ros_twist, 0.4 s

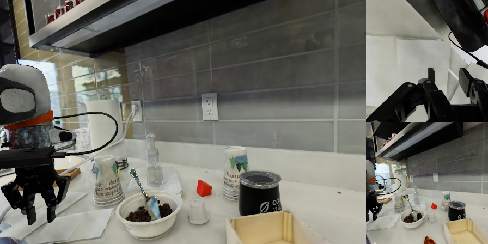R 246 -191 37, -1 1 -100, 58 81 0, 38. Camera -317 -127 281, 71 -70 -9, -70 -71 -7

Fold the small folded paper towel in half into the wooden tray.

twist: {linear: {x: 0.001, y: -0.002, z: 0.001}, angular: {x: 0.00, y: 0.00, z: 0.00}}
gripper: {position: 0.038}
